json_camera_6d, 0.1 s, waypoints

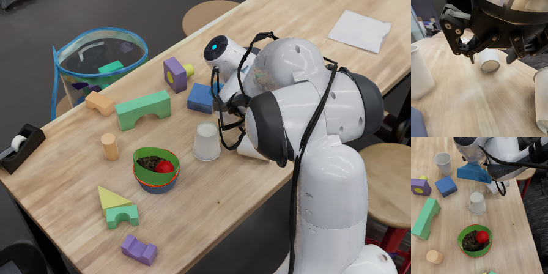R 187 -86 1466, 48 35 80, 41 72 -56, 89. Camera 1130, 0 -63 -78
{"arm": {"position": [0.187, -0.086, 1.466], "rotation": [0.773, -0.602, -0.199, 0.412, 0.716, -0.564], "gripper": 0.089}}

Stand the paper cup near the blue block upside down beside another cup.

{"arm": {"position": [0.188, -0.082, 1.470], "rotation": [0.761, -0.624, -0.177, 0.439, 0.697, -0.568], "gripper": 0.058}}
